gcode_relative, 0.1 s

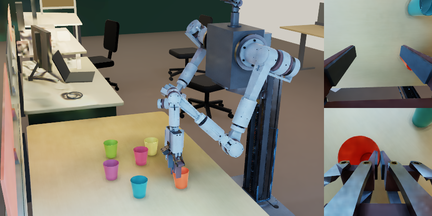R 399 220 74, 21 47 -86, 80 -59 -13, 4. L 467 399 174, -2 -1 -100, 0 -100 1, 78. Camera 982 1678 954, -32 -88 -34, -94 34 0

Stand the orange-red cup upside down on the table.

T1 G91 G1 X-1.0 Y0.1 Z-0.4 A-0.1 B0.0 C0.2 S0.0
